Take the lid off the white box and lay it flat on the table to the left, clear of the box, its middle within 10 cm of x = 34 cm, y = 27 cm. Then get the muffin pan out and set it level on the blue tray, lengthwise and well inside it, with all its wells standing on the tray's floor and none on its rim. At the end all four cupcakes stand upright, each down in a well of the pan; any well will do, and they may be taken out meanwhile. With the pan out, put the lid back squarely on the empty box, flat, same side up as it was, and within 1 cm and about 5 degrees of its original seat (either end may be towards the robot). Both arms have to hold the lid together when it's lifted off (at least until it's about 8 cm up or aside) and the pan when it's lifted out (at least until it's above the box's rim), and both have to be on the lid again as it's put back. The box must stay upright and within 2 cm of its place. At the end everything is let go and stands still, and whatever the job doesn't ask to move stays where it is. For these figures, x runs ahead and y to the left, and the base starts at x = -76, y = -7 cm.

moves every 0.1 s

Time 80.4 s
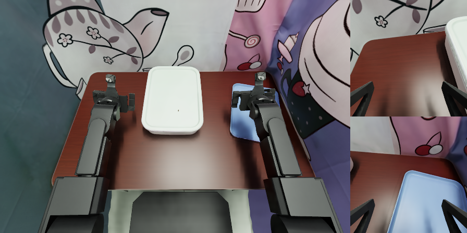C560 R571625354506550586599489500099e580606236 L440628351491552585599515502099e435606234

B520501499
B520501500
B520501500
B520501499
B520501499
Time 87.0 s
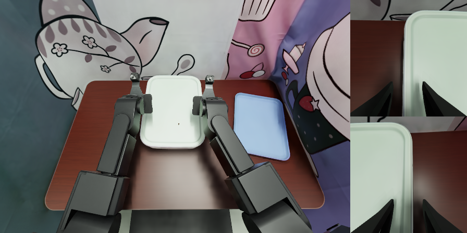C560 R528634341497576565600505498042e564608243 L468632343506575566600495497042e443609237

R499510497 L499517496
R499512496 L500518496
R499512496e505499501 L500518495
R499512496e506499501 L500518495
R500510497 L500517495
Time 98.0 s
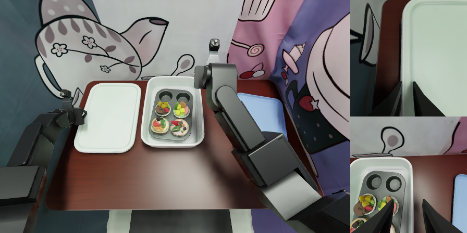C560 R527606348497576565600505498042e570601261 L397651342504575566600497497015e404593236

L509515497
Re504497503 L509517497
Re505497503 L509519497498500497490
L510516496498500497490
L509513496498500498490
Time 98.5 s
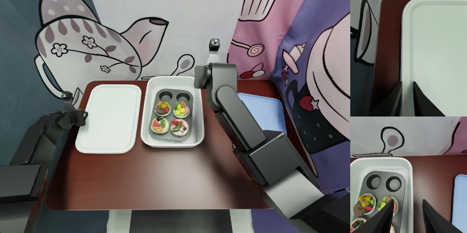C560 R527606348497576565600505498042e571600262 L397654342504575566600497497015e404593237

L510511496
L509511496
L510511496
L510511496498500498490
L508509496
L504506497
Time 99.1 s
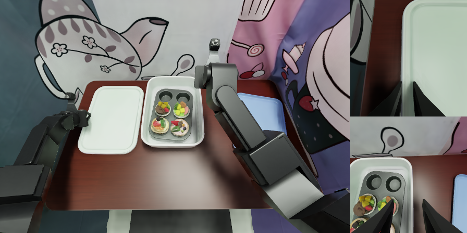C560 R527606348497576565600505498042e571600262 L400656342506575565600496497015e405594237

L500503497
L500503498
L500502498
L500502498
L500501498
L501501499
L500501499
hold
L501501499
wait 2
R499502501499500500495 L500500500500500500514
R498503502498501499495 L500498500500500500514
R497506504497501498500 L500498500500500500512
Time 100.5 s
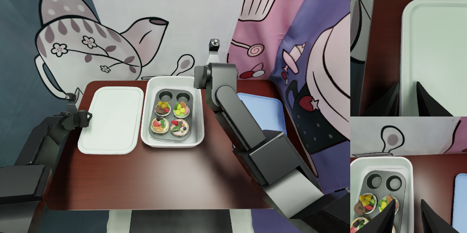C560 R527607348497577564600505498037e571600263 L400656342506576565600495497026e405594237

R497508506496501498500 L499496501
R494512507494502498500 L499492505
R493514507493502498500 L499488508
R492516509492502497500 L500482510500500500513
R493517509492502497500 L502476512501500500513
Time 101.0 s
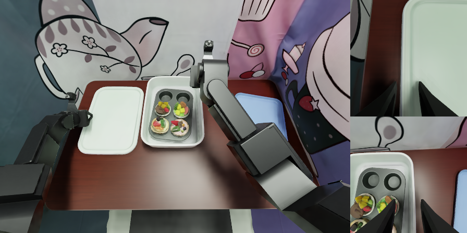C560 R525612351501583556600502495037e568598267 L400656341506579562600495498035e405594238

R493517510492502496500 L510464514501501501508
R493517508492502496500e490490517 L516455515501502501500
R495513506494502497500e495491515 L516458516504502500500
R495512505494501498500 L516460513503502501500
R496513505494501498500 L517460509500502501500
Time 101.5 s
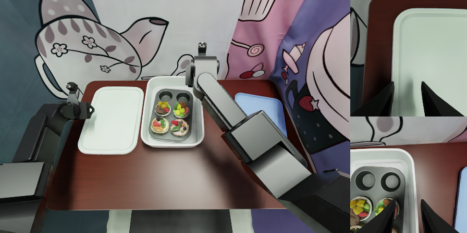C560 R523617354506588548600497492037e565595274 L406645343505582556600496497039e407595238

R494514506493501498500 L522453512501502501500
R492513506493502498500 L526455514501502500500
R493512506493502498500 L531457517501503500500
R493513505494502498500e493488515 L531459517501503501500
R495513505494502498500e495487516 L535467518500503501500
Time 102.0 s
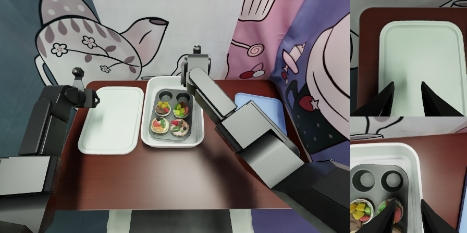C560 R520622356508592539599496490037e561591278 L417633345506586551600495496039e410596242

R498512507494500496500 L537473518500503501500
R499513506494502497500 L538477518499503501500
R495514504494502498500 L538481517499503501500
R492515503494501499500 L537484518500503501500
R495514504495501499500e492488512 L537487517499503500500
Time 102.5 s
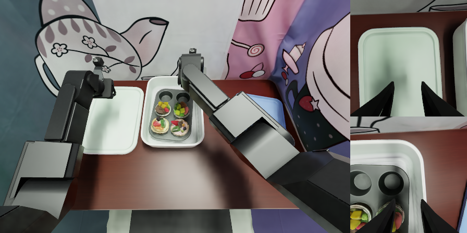C560 R518629359512595530599491489037e557587284 L436627351507590544600496493039e419597253

R498513503496502498500e495489511 L537490516498502500500
R502511504498500496500 L534492516497501501500
R501513502497501498500 L534495515497502501500e514493525
R497515499497501499500 L534496515497502501500e513492526
R495512500 L533496514496502501500
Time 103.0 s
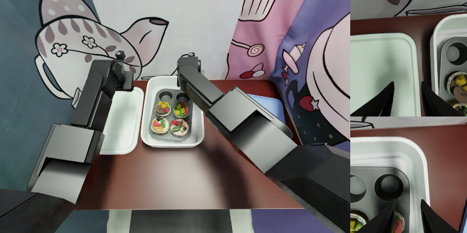C560 R518634360515595527599487489037e555584287 L453626356507592537600496491039e428596263

R496511500498500500500e496493507 L534495515496502501500
R498511501e497492507 L536495515496502501500
R503509504 L534496515496501501500
R505512501 L533497515496501500500
R502514498 L532504514496501501500
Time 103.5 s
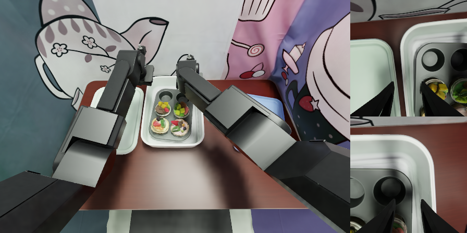C560 R518638361515595527599487489037e554583288 L471627362508595530599495489039e439594274

R499515497 L529511513496501501500e517487523
R497512496497501501500 L519510508497501501500e508489516
R497511496497501501500e496496503 L508516505
R499510498e498496503 L502519506
R502505500 L503517503498500501500
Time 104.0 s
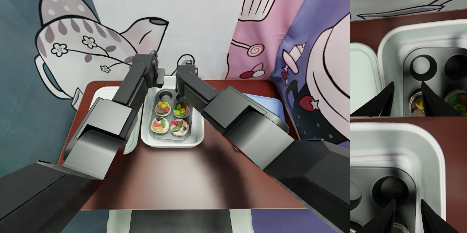C560 R517643360514596525599489489037e553582289 L479634364507596527599496488039e445591279

R503503500 L502513503
R501503500 L499509506
R501504500 L497508505
R501504499 L498508503
R499502499 L499505503
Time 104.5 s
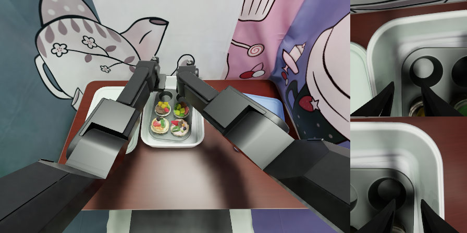C560 R518644361515596525599488489037e553582289 L479642364506597525599497488039e446591280

R499502499 L499501503e495495505
R499502499e500494505 L499500504e494494505
R499502499e500494505 L493501506
R503498503 L489502506
R504500502 L490502505
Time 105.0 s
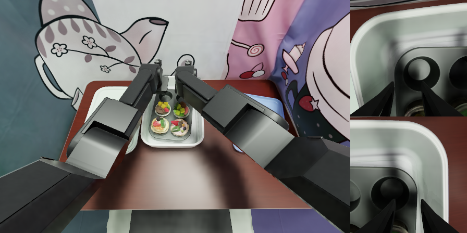C560 R516644361515596525599487490037e552581290 L482645364508597525599495487039e447590280

R502501500 L491500505
L491497505
L492495506
L492494506
L492494506
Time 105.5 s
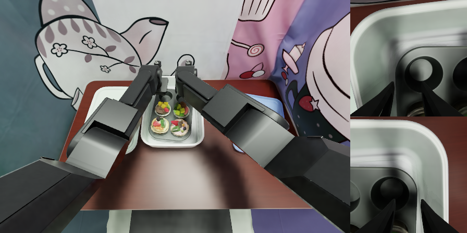C560 R516644361514596525599488489037e552581290 L481646364507597525599495488039e447590280

L492494506
L493495505
L493497503
L493499501
L496499500
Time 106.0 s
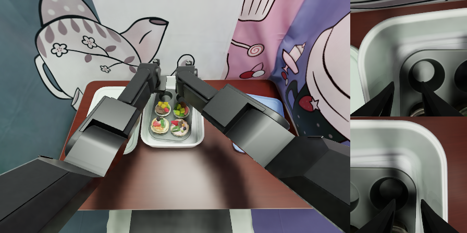C560 R517644361514596525599488489037e553581290 L480645365507596526599496488039e446589281

hold
hold
hold
R502505500 L500505501
R504509499 L499510501
R505513498 L499513500
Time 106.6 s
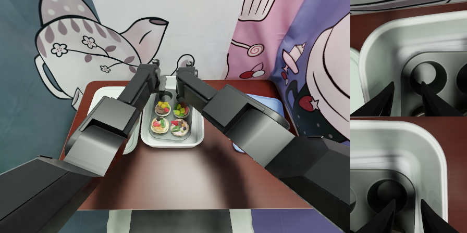C560 R518646361515595526599487490037e552581290 L479646366507596527599496488039e446589281

R503515497499502500500 L500514498
R502516495 L502512499
R496514495 L504510499
R492509494 L502510497
R495508495 L502512495498500500491
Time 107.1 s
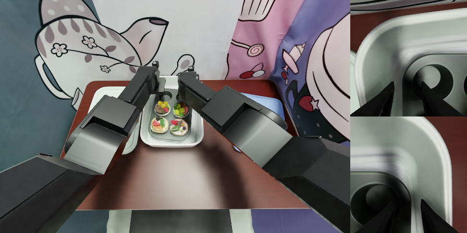C560 R520651361517595526598486488037e551580290 L478649367507596528599497488037e446588282

R495508497 L502515494497500500491
R496509496 L502515493497500500495
R496508496 L503514494
R497509496e497496503 L502516493
R497508495e498496503 L501515492496500500500
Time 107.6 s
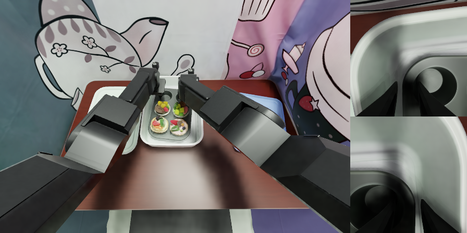C560 R519654361514596525599489487037e550580290 L478651368507595529599497487029e446588283

R500502498 L501514491496499500500
R499502497 L501513491497499500500
R499502498 L501512491497499500500
R499502497 L501512491497500500500
R499502497 L502512491497500500500
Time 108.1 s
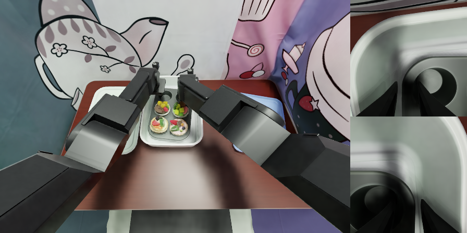C560 R519654361515596526599488488037e550579291 L479651368507595529599496487029e446587283

R499502498 L501511491497499500500
R499502498 L500510492497499500500
R499502497 L499508493
R499502498 L499507494
R499502498 L499506494
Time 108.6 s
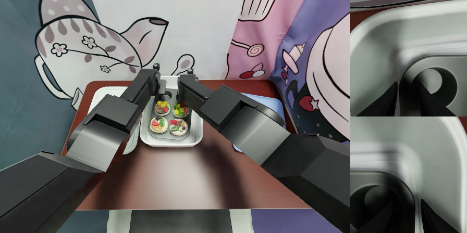C560 R519654361515596525598488488037e550579291 L479652367507596528599496487029e447588283

R500502498 L499506495
R500501498 L499505495
L499505495
L499504496
L500505496
L499504496
L499504496
L499504496
L500504496
L500504496
L499503496
L499504496
L500503497
L500504496
L500504496
L499503497
L499504497
R500500500500500500464 L500503497499500500471
R500500500500500500464 L500503496499500500471
R500500500500499500477 L501500499500501500481
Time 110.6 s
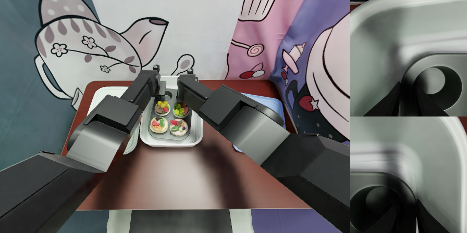C560 R519654361515595525598488488024e549579291 L479654366507596526599496488020e447588283

R500500500500500500477 L501500499500501500481
R500499501500500500477 L501500499500500500481
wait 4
R500495503 L500494503
R500489506 L499489507
R500482507 L500481509
R499475511 L500473512
R499459514504499500490 L500456516504500500490
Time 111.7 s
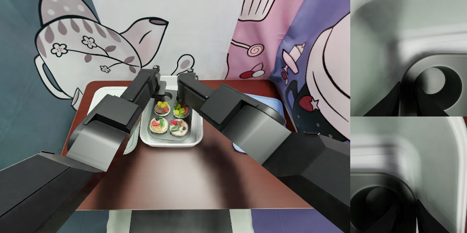C560 R519652359516597519598486488024e551578292 L479652364507598520599495488020e447587283

R499445517505499500490 L499441520506500500490
R497436520507498501490 L498432522508501500490
R495435520507498502490 L496431521508501501490
R498443519507494502490 L498438514508497501490
R501450519507489501490 L500445509508492500490
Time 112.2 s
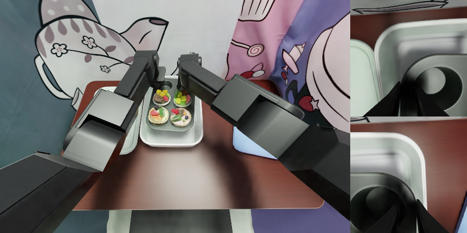C560 R519632361515597521599487492024e559575294 L479633365506598520600495493020e445588283

R504465516506486499490e525482511 L504461500508489498490
R507480511504486498490e524484509 L507476493507488498490e500508490
R509488507503485497490 L511484487506487496490e501510488
R508489506503486498490 L511482488506488496490
R507487506504486498490 L511480488507488496490
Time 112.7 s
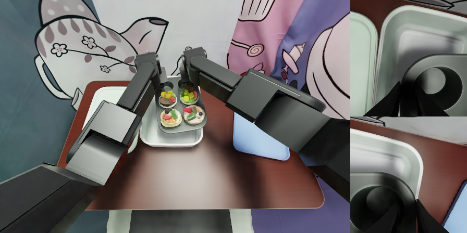C560 R521628363511596527597484517024e568571296 L481630356504597523598492519020e447593277

R509488506504486497490 L513479488507488495490
R510489505503486497490 L515480487508487494490
R511489504503486497490 L516478487508487493490e505507489
R512488504504487497490e522485504 L517476489509489493490e503504492
R511489504504490498490e520485505 L515474494509492496490
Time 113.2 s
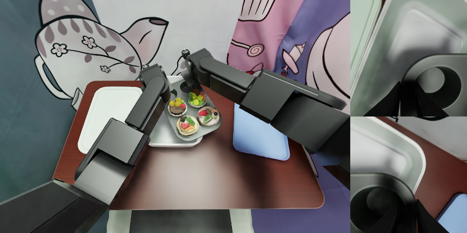C560 R522628361507595531589480540023e576569296 L485631344505597525589484543020e451599268

R507489505504491497490 L511474497509494497490
R509491504503493498490 L512476499508495497490
R511493504502495498490 L513477500508496497490e499497505
R512493504502496498490 L513477502508497497490e495495509
R509492504502497499490 L509474505508499499490
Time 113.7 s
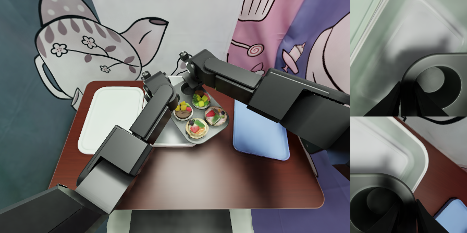C560 R522627360505594533583478551023e579567296 L489632339504596528583482553020e452600266

R506491506503497499490 L506473508508499498490
R507492506503497499490 L507474507508499498490
R508493505503497499490 L509475505508498498490e497495508
R511494504502498498490e510489503 L510476505507499498490e496495509
R510493505e508489504 L508475509507502498490
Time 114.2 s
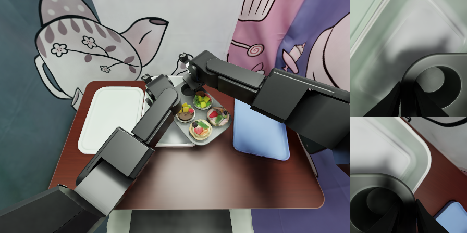C560 R522627359503594533580478555023e581566296 L490632336502596528580482557020e451600266

R508491508503500498490 L505475512508502498490
R508491508 L505475513508502498490
R508492507 L505474513507502498490
R508494506 L505475512507502498490
R507496505 L504479510506502498490
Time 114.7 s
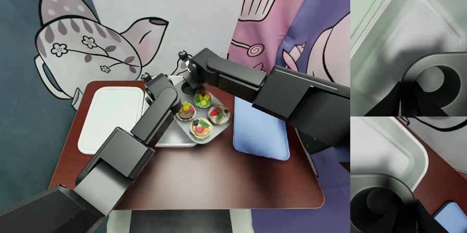C560 R522625360503594535580477556023e582565297 L490630336503595531580480556020e451600266

R508499505 L504481510505501499490
R509501503 L504484509504501499490
R509504502 L504487507503501499490
R509506500 L503491505
R508506499 L502493503
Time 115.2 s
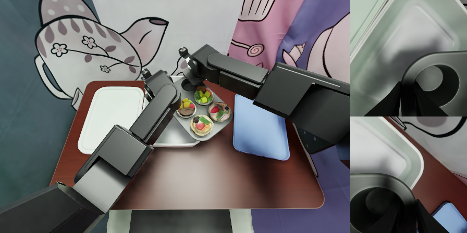C560 R522623362503593537580476555024e582563298 L490627338503594533580478555019e451600267

R507507499 L503495502
R507507499 L502496502
R507507499 L502497501
R507507499 L502498500
R507507499 L502499500
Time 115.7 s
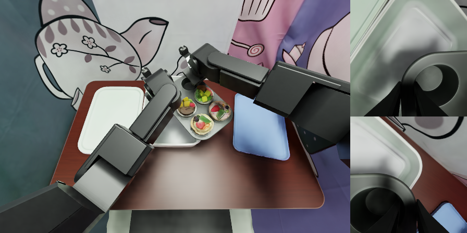C560 R522622362503593537580475555024e582564298 L490626339504594534580477555019e451599267

R507507498
R507507498
R507507498
R507507499
R507507498
R506507499
R507507498e501515491
R506507498e498528483
R505512495497503502490e494537477 L500503497
R504516493496503502490e491537476 L499508494
R504516493496504501490e486536476 L498508494
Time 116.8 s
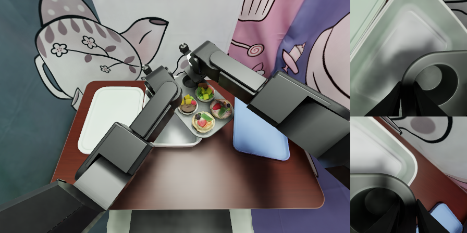C560 R523620364504592540578472556024e579574291 L491624340504593536580475554019e451599268

R503516493496504501490e483534476 L498508495
R503516493496503502490e481532476 L498508495
R504516493496503502490e479530476 L498508495
R504516492496503502490e476528476 L498508495
R504516492496503502490e474525477 L498508494
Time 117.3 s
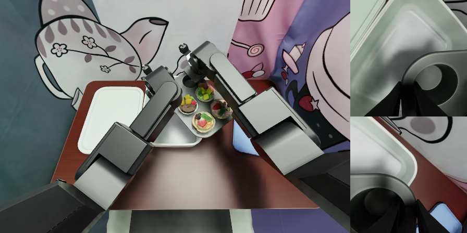C560 R523620364504591540578472556025e570587283 L491624340504593536581475554019e451599268

R504516492496504502490e474522479 L498508495
R504516492495504502490 L498508495
R504515492495503502490 L498508494
R503513493496501501490 L498508494
R503513494497501500490 L498508495
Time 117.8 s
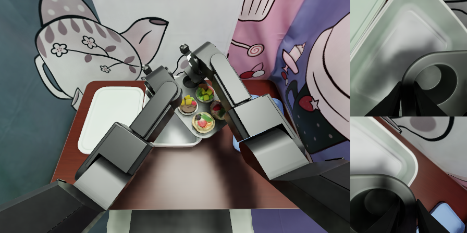C560 R523621364504592539579473555025e564591279 L491624340505593536580475554019e451599268

R503512494497502501490 L498508495
R503512493497502500490 L498506496
R503512493497501500490 L498506496
R503512494497501500490 L498506497
R503512494497501500490 L498506496
R503512494497501500490 L498506496
R503512494497502500490 L498506497
R504511494497502500490 L498506497
R503511494497501500490 L498506497
R503511494 L498505497
R503511494 L498505497
R503511494 L498505497
R503511494 L498505497
R503511494 L498505497
R503511494 L498505497
R503511494 L498505497
R504511494 L498505497 B501501494
R503511494 L498505497 B501501488
R503511494 L498505497 B502501483
R503511494 L498505497 B502501481
R504511494 L498505497 B502501479
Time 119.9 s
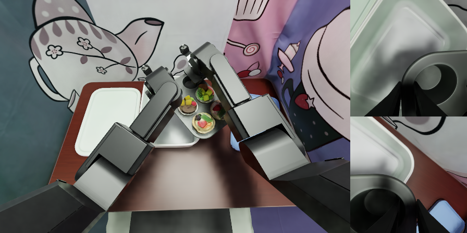C560 R524621364504592539580474554025e564591279 L492624340505593536581476554019e451599268

R503510494 L498505497 B502501479
R503511494 L498505497 B502502479
R503510494 L498505497 B502502479
R503511494 L498505497 B502502480
R503510494 L498505497 B502502480
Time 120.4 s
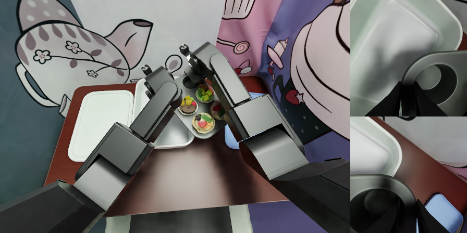C560 R526622364504592539579474555025e567591280 L494624340504593536580476554019e454599268

R503510494 L498505497 B502502480
R503511494 L498505497 B503502480
R503510494 L498505497 B503501479
R503510495 L498505498 B503501480
R503510495 L498504498 B502501480
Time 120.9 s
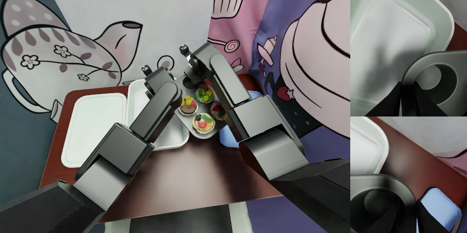C559 R522620367504592539579474555025e563589283 L490622343504593535580476555019e450597271

R504509495 L498504498 B502502480
R504509495 L498504498 B502502480
R503509495 L498504498 B502502479
R503509495 L498504498 B502502479
R503509495 L498504498 B502502479
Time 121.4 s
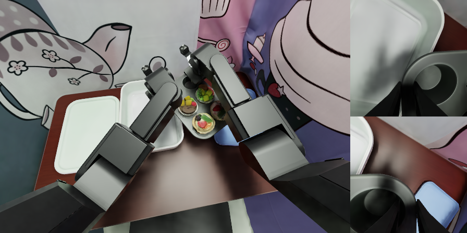C560 R525620365504592539579474555025e566589281 L493623341504593535580476555019e453598269

R503509495 L498504498 B502502480
R503509495 L498504498 B502502480
R503509495 L498504498 B502501480
R503509495 L498504498 B502501480
R504509495 L498504498 B502501479
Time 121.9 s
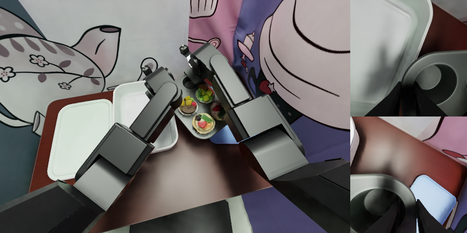C560 R521622369504592538579474555025e562591284 L489624345504593535580476555019e449599273

R503509495 L498504498 B502502479
R503509495 L498504498 B502502479
R503509495 L498504498 B502502480
R503509495 L498504498 B502502480
R503509495 L498504498 B502502480
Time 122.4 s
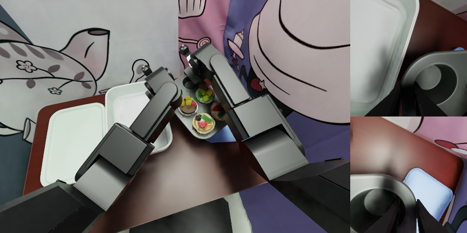C560 R522620363504592538579474555025e563589278 L490623339504593535580476555019e450597267

R504509495 L498504498 B502502480
R504509495 L498503498 B502502480
R503509495 L498503499 B502502479
R503509495 L498503499 B502501479
R503509495 L498504499 B502501479
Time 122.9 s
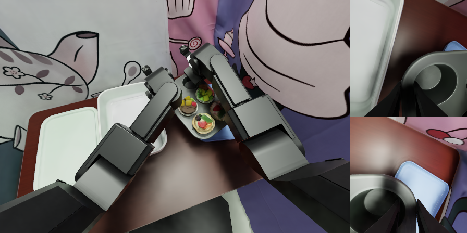C560 R525621366504592538580474554025e565590281 L493623342505593535581476554019e452598271

R504509495 L498503499 B502502479
R503509495 L498504499 B502502480
R503509495 L498504499 B502502480
R503509495 L498503499 B502501486
R503509495 L498503499 B502501491
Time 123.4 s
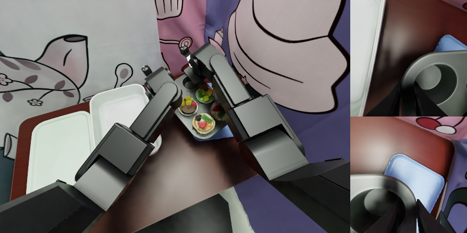C560 R522622367504592538579474555025e563591283 L490624343504593535580476555019e450599271

R504509495 L498503499
R503509495 L498503499
R503509495 L498503499
R503509495 L498503499
R505517499 L501512503
R507526502499501500490 L504521506500500500490
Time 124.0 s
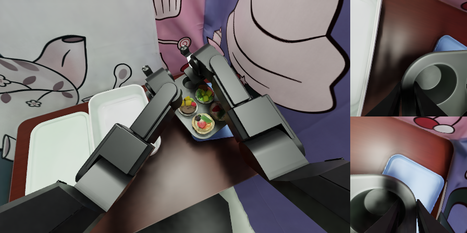C560 R522624368503592539579474555025e563591283 L490626344504593537580476554019e451599270

R512535504 L509529508
R515538507 L511531511
R514538504497501500490 L511528510498500501490e512497505
R512533503497501501490 L508523508e508496507
R507519502 L503509509
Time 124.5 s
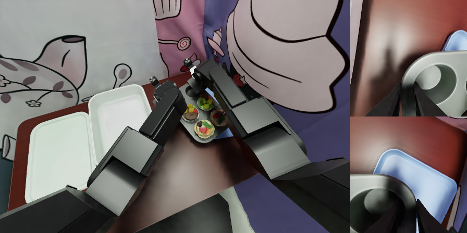C560 R526640369502593537580476556025e564590283 L493641346503594534580477555018e457601268

R506514502500502502490 L502504508501501503490
R504512503501501503490 L500503510503500504490
R505514501500501503490e506497502 L501504508502500504490
R506514499e506497503 L503505505e499495509
R505512500499501501490 L502504505e497494510
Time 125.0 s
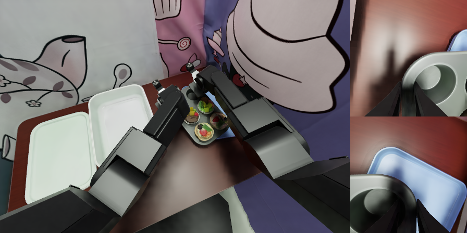C560 R527646370498592538581479555025e565590283 L494646346499593536581480555018e459601268

R501509501 L498501507501501503490
R500505502 L496499508501501503490
R499506501 L496501507
R500509500 L496503507
R499509499 L496504506
